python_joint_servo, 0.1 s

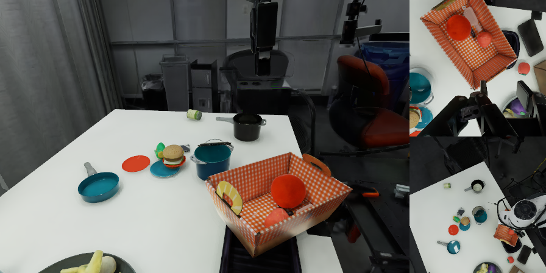R joints -1 -15 -5 -129 10 109 -12, 448 -10 377, -7 19 -98, -4 98 19, 44. Camera 488 421 473, 13 -87 -47, -99 -13 -3
arm.servo_j([-0.020, -0.268, -0.095, -2.251, 0.170, 1.897, -0.211])
arm.gripper.move(0.044)

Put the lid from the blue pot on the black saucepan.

arm.servo_j([-0.043, -0.165, -0.163, -2.181, 0.219, 1.904, -0.361])
